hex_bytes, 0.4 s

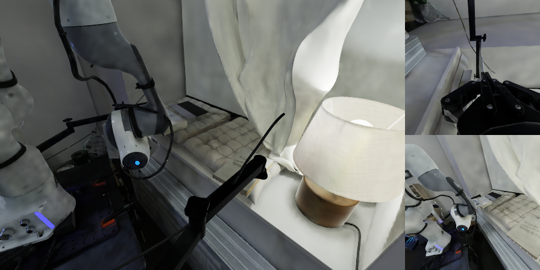R -309 378 722, -33 11 94, 2 -99 12, 2. Camera 537, 0 52 85, 100 0 0

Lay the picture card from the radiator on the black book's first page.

5F181D93175D7327A8FFF
